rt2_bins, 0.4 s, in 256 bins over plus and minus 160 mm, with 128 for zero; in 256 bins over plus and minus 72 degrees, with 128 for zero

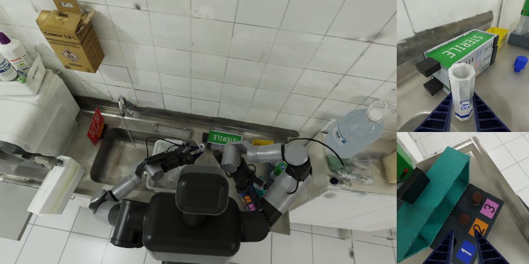R 182 -270 90, -32 -51 -80, -85 53 -1, 30. L 397 -16 77, 51 -82 -26, -85 -52 0, 28. Camera -109 -14 1239, 47 1 -88, 5 -100 1

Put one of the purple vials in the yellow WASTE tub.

0 122 117 109 128 128 128 199 128 128 128 128 128 128 220
